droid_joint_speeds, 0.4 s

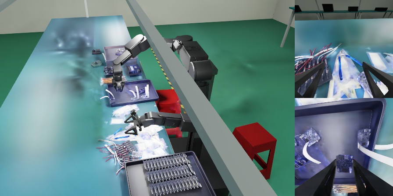R joints -81 34 108 -65 -57 54 46, 491 -233 74, -2 2 -100, 100 5 -1, 40. L joints -3 -5 1 105 5 0 -33, 450 228 81, 93 -1 -36, -1 -100 0, 100. Camera 436 1321 1048, -9 -82 -56, -99 11 0

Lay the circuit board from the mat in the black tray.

[0.12, -0.06, -0.15, 0.73, 1.59, 0.58, -1.53, 0.70, 0.00, 0.00, 0.00, 0.00, 0.00, 0.00, 0.00, 0.01]
